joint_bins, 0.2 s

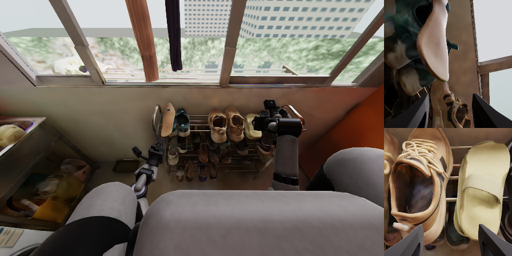R joints 13 7 14 -141 -15 75 -30, 539 -289 176, 77 0 -64, 1 -100 0, 49. L joints 46 -1 20 -132 75 35 -16, 451 208 116, 98 -21 3, -8 -21 97, 37. Torso joints 663. Base. Camera 66 59 621, 69 0 -72, 0 -100 1

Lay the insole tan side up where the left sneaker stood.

128 128 128 128 128 128 128 141 125 123 126 138 152 129 139 105 128 128 128 128
